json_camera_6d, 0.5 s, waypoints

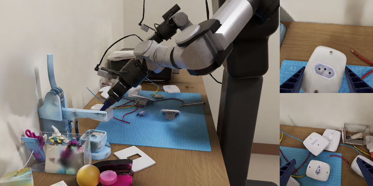R -13 -202 1381, -80 56 20, 0 -32 95, 103. L -151 59 1037, -70 66 27, 6 -32 95, 69. Camera 481, 0 -94 -33
{"right": {"position": [-0.013, -0.202, 1.381], "rotation": [-0.596, -0.761, -0.258, 0.005, -0.324, 0.946], "gripper": 0.103}, "left": {"position": [-0.151, 0.059, 1.037], "rotation": [-0.708, -0.682, -0.182, 0.064, -0.318, 0.946], "gripper": 0.069}}

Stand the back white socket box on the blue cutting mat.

{"right": {"position": [-0.013, -0.202, 1.381], "rotation": [-0.596, -0.761, -0.258, 0.005, -0.324, 0.946], "gripper": 0.103}, "left": {"position": [-0.131, 0.076, 0.997], "rotation": [-0.697, -0.636, -0.330, -0.145, -0.326, 0.934], "gripper": 0.028}}
